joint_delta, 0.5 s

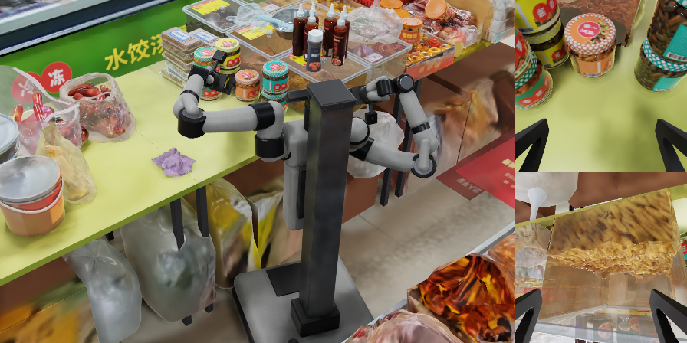R joints 51 66 130 -137 30 -78 -89, 269 -269 149, 76 0 -65, 0 100 0, 89. L joints -75 92 -55 -125 80 30 -28, 474 183 174, 55 -60 -58, -75 -66 -1, 89. Torso joints 389. Base. Camera -1677 711 1515, 75 -23 -62, -29 -96 0

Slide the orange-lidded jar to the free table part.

R500500500500500500500499 L504417517539538528585500 B500500500
